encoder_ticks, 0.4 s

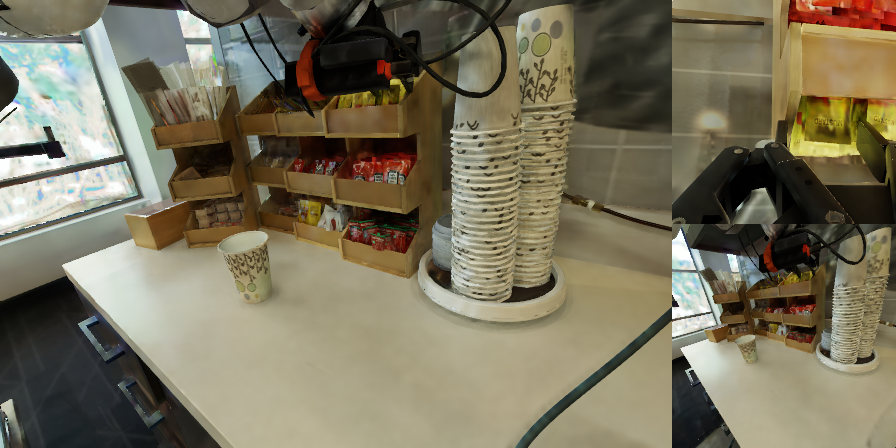R joints -124 -53 76 -115 108 108 -83, 682 -209 329, 82 13 -55, -16 99 0, 54. Camera 202 -516 338, 66 64 -38, 66 -74 -12
640,1441,2908,740,3275,3282,1102,54

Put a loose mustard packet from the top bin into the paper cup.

644,1443,2908,736,3280,3283,1101,14
